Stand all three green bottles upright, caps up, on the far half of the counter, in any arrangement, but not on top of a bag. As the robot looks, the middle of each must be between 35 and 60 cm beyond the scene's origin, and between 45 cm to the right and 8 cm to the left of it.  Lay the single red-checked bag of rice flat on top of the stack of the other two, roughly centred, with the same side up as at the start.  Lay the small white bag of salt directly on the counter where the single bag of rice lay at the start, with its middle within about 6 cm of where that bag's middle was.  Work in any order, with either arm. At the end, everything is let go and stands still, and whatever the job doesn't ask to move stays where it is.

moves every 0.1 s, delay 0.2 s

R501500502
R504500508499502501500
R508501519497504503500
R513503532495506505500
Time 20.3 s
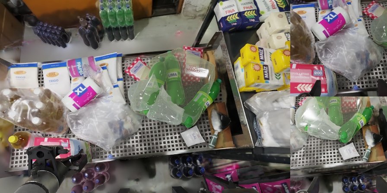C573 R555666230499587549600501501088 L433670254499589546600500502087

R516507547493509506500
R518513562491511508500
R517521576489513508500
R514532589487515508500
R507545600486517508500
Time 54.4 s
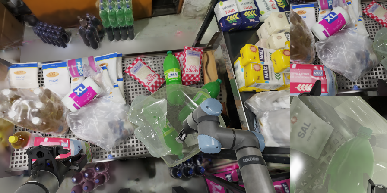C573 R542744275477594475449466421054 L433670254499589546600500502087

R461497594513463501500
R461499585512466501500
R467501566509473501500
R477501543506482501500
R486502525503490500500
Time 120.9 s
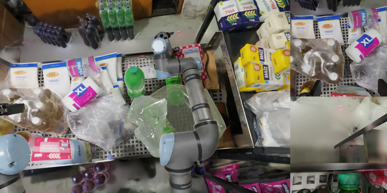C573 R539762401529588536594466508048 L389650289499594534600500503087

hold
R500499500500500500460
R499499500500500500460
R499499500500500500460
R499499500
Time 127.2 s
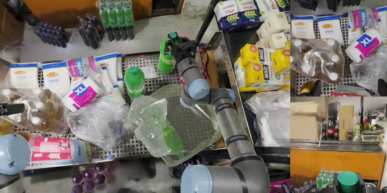C573 R531685383475521595597500526031 L389650289499594534600500503087

hold
R500502500
R500503500
R500503500
R500502500
R499502500
R500507500
R500511500
R500513500
R500513500
R500509500
R500506500
R500503500500500500523
R500501500500500500523
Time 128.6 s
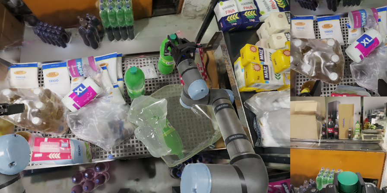C573 R531688383475521594597500526031 L389650289499594534600500503087

R500500500500500500523
R500500500500500500523
R501497495500500500521
R502495490499500500507
R504492486
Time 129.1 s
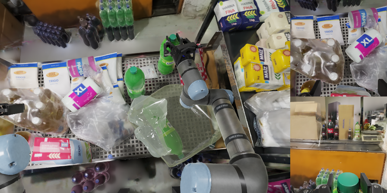C573 R531688383475521595597500526050 L389650289499594534600500503087

R505489483
R506488482
R506488481
R506488480
R507488480
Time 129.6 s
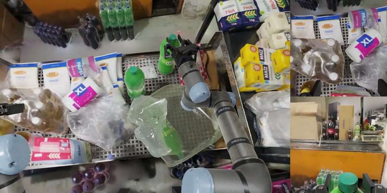C573 R532685379475521595597500526053 L389650289499594534600500503087

R506491484
R504494489
R503497494
R502499497
R502501499
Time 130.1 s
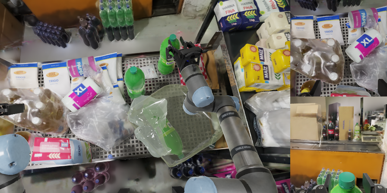C573 R533681374475521595597500526053 L389650289499594534600500503087

hold
hold
hold
hold
hold
hold
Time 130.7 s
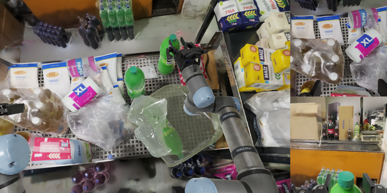C573 R533681373475521594597500526053 L389650289499594534600500503087

hold
R500500499
R501500498499501503500
R502502495496502505500
R505503491494503509500
R507505486490505513500
R510508482487507517500
R512510476485509520500
R514513471482511523500
R516516466480513526500
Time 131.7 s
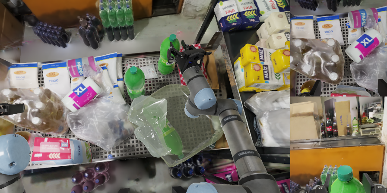C573 R535683370476526594597512522053 L389650289499594534600500503087

R517518460478515529500
R518522455476517532500
R519525449474520534500
R519528443473522535500
R519531437472525536500
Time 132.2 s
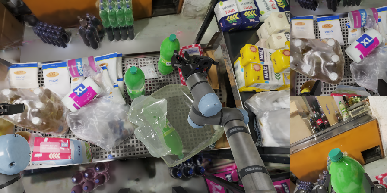C573 R539688360479539590591541503053 L389650289499594534600500503087

R518535431471527537500
R517538426470530537500
R516541421470532537500
R515543416470534536500
R513546412470536536500
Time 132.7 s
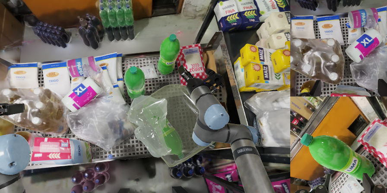C573 R545697341483557580565568466053 L389650289499594534600500503087

R511548408470538534500
R510550406470539533500
R508551404470540531500
R506551403471541529500
R504551403472541527500
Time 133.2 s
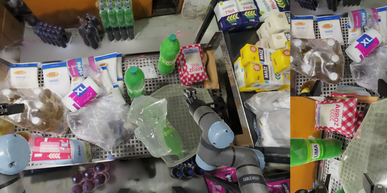C573 R548711314486574565518567428053 L389650289499594534600500503087

R503551404473541525500
R501550406474541523500
R500549409475540520500
R499547412476538518500
R498545417477536516500
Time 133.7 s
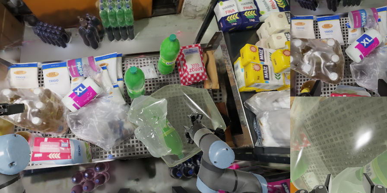C573 R549726285486587548468542415053 L389650289499594534600500503087

R497542423479534514500
R496538429481531512500
R496534437483528509500
R496530445485524508500
R497525454487520506500
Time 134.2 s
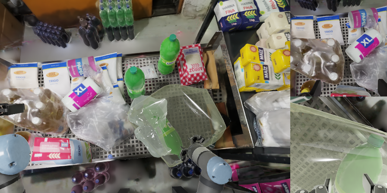C573 R548739261486594532433515427053 L389650289499594534600500503087

R497520463490516505500
R498514474493512503500
R499509483495508502500
R499505490497505501500
R500503495
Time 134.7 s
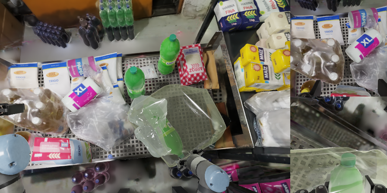C573 R547746248485596523419502441053 L389650289499594534600500503087

R500502497
hold
hold
hold
hold
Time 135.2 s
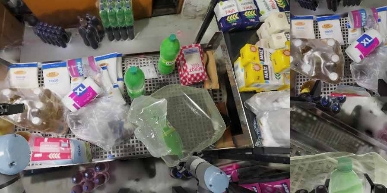C573 R547747246485597522417500444053 L389650289499594534600500503087

hold
R500504503
R499516506
R497531510
R495544511
R493549510
R493544507
R495531504
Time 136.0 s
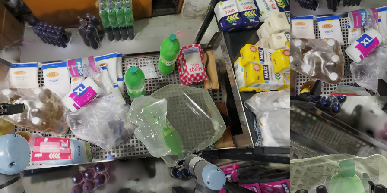C573 R546753248485597521417500444053 L389650289499594534600500503087

R496519502
R498510501
R499505501
R499502501
hold
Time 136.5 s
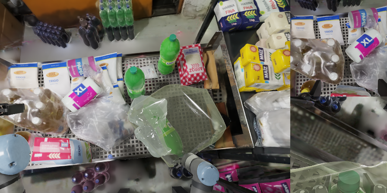C573 R545762249485597521417500444053 L389650289499594534600500503087

hold
R500500500500499500460
R500499500500499500460
R500499500500500500460
hold
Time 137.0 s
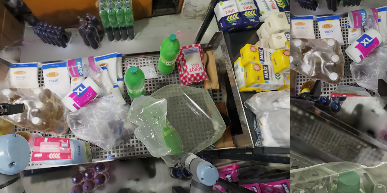C573 R545763249485597521417500444053 L389650289499594534600500503087

R500499500500500500460
R500499501500500500468
R500493501498500498468
R501487500497500497468
R501482500495500496490
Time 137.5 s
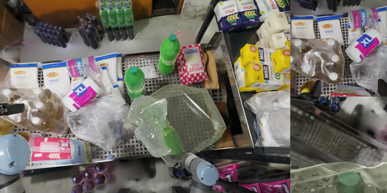C573 R545763249485597521417500444032 L389650289499594534600500503087

R501481499494500496490
R501479499493500495490
R501478499493500495490
R501477499493500494490
R501478499493500495490
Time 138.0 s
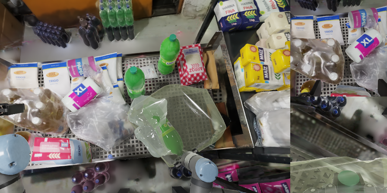C573 R545758249489598516417500444032 L389650289499594534600500503087

R500483499495500496490
R500489499497500497490
R500494500
R500497500
hold
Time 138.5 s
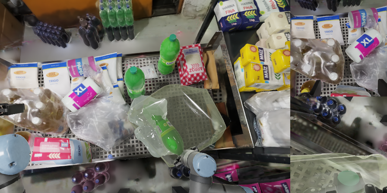C573 R545752249493599510417500444032 L389650289499594534600500503087

hold
R500499501
R500497503498500500490
R500492506496500499490
R500487510494501499490
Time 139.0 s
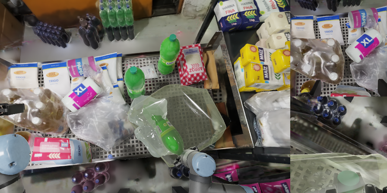C573 R545751249494599509417500444032 L389650289499594534600500503087

R500480515492501498490
R500474518490501497490
R499467521488502496490
R499460523486502495490
R498454524485502495490
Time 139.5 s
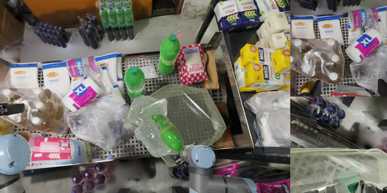C573 R545747252496600503417498444032 L389650289499594534600500503087

R497448524483502494490
R496442523482501492490
R495436520481501491490
R494431518481501490490
R493426515481500489490
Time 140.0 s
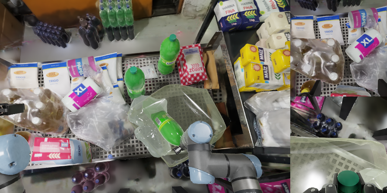C573 R545732259501599487416494447032 L389650289499594534600500503087

R492423511481500488490
R492421507481499487490
R492419503481499487490
R492419500482498486490
R492419497483498486490
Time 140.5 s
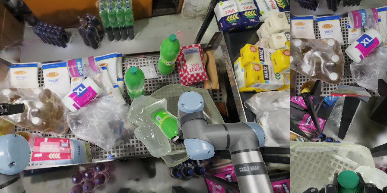C573 R543710263513594467415493448032 L389650289499594534600500503087

R493421494484497486490
R494424491485497487490
R495429489486497487490
R496434488487497488490
R497440488489497489490
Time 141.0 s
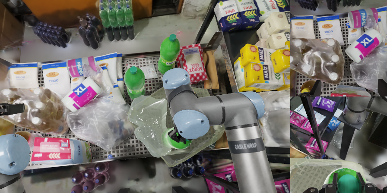C573 R540686263526584452415496447032 L389650289499594534600500503087

R497448489490497490490
R498456490492497492490
R499465491493498493490
R499475493495498495490
R500484495497499497490
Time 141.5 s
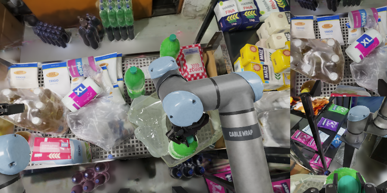C573 R539669259537574444417499445032 L389650289499594534600500503087

R500491497
R501496498
hold
hold
R500501502
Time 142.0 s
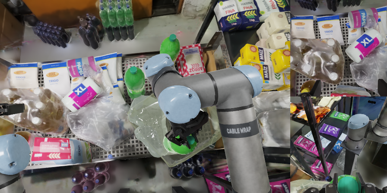C573 R539664258540571442417500444032 L389650289499594534600500503087

R500505508500497501490
R500510518501492503490
R499517529503487506490
R498523541504481508490
R497528553505475510490
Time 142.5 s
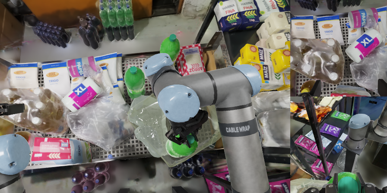C573 R539664260540572443419500442032 L389650289499594534600500503087

R496532564505470510490
R495535574506466510490
R493535581506462510490
R492535587506459509490
R490533591506456507490
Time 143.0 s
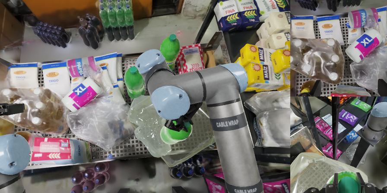C573 R538673276546578458437496422031 L389650289499594534600500503087

R488530594506454504490
R486526594506454501490
R485521593506454498490
R484516589505455496490
R483511584505457494490
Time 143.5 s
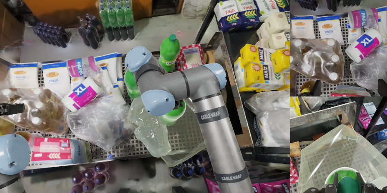C573 R536682303553584487478498402031 L389650289499594534600500503087

R483507578504459491490
R483503571504462490490
R484500563504466488490
R486497555504470488490
R487496546503474489490
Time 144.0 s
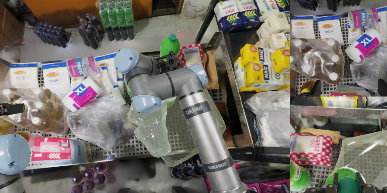C573 R531686328558580515523502403031 L389650289499594534600500503087

R489495538503478490490
R492495529502483491490
R494496521502488493490
R497496513502493495490
R498497508501496497490
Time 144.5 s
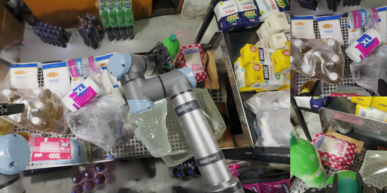C573 R527686341560573533548500412031 L389650289499594534600500503087

R499498504
R500498503
R500498502
R500497502
R500497501
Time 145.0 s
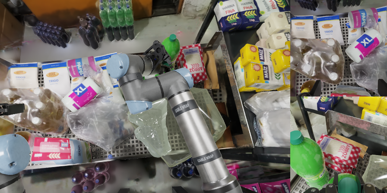C573 R526686344561571536552499414031 L389650289499594534600500503087

R500498501
hold
R500505500
R500512500
R500517499
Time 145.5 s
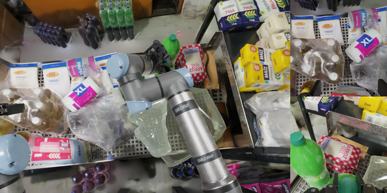C573 R526685344561571536552500414031 L389650289499594534600500503087

R500518499
R500517499
R500513499
R500513498
R499512498498500501530
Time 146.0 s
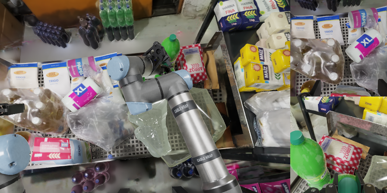C573 R527687345561570538552501414031 L389650289499594534600500503087

R499512497498500501530
R499512497497500501530
R499512497497500501530
R496507496497500501530
R495498495498500500515
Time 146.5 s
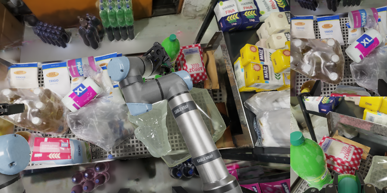C573 R527688345561570538552502414039 L389650289499594534600500503087

R492492494
R490487493
R489484493
R489482492
R489481492
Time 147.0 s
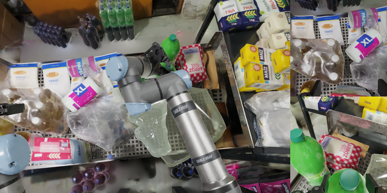C573 R525686343560571537552501414062 L389650289499594534600500503087

R489480492
R491485493
R494490495
R496495497
R498498498
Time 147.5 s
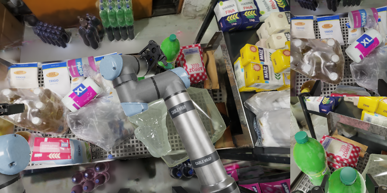C573 R522681342560571537552500414062 L389650289499594534600500503087

R499499498
hold
hold
hold
hold
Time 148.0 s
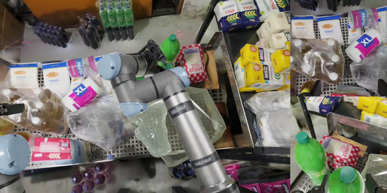C573 R521679341561571537552500414062 L389650289499594534600500503087

R505497496499500501500
R520485483497499502500
R539469464495497505500
R560455442492495508500
R573446420491493510500
R560457432492494508500
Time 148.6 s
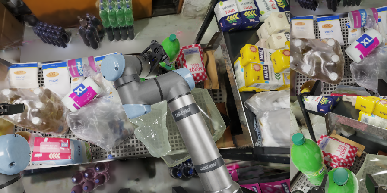C573 R525676337559573536553499415062 L389650289499594534600500503087

R560459422493493509500
R555465418493493509500
R550470417494493509500
R540478429495494507500
R527486450497495505500
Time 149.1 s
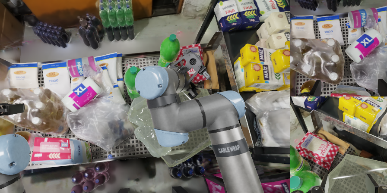C573 R543662314549581533559498419062 L389650289499594534600500503087

R516493470498497503500
R509497484
R505499493
R503500497
R502501499
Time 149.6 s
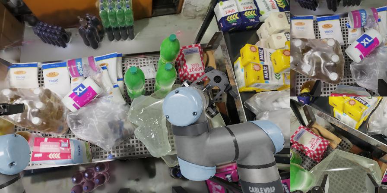C573 R551657299543584533562499422062 L389650289499594534600500503087

hold
hold
hold
hold
hold
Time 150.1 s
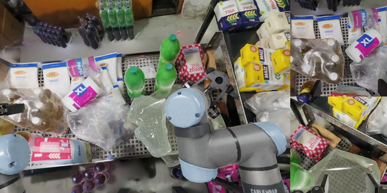C573 R552657299542585532563498422062 L389650289499594534600500503087

hold
hold
hold
hold
hold
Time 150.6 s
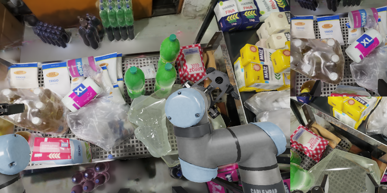C573 R552658299543585532563498422062 L389650289499594534600500503087

hold
hold
hold
hold
hold
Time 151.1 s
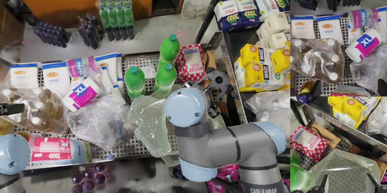C573 R552658299543585532562498422062 L389650289499594534600500503087

done
